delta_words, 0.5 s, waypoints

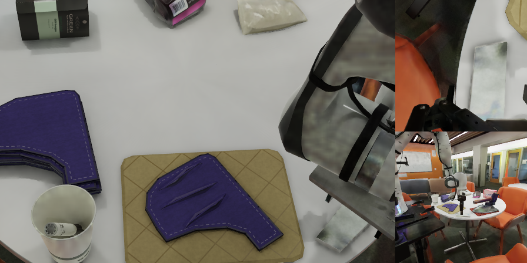R 312 835 487, 1 100 -1, -74 2 67, 87. Camera 871, 6 79 61, 100 -8 0

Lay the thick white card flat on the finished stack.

R right 4 down 17 away 5 tipaway 1 tipleft 1 open 1
